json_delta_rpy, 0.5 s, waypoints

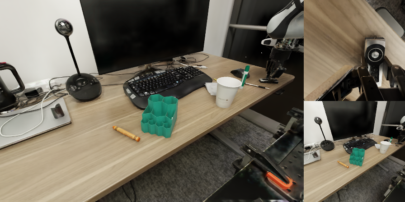R 580 -423 13, -1 0 -100, -73 68 1, 28. Camera 247 457 367, 75 -39 -54, -49 -87 -4

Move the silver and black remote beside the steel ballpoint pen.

{"arm": {"position": {"x": 0.8, "y": 0.8, "z": -2.0}, "rotation": {"roll": 0.0, "pitch": -0.1, "yaw": 0.1}, "grip": 0.65}}
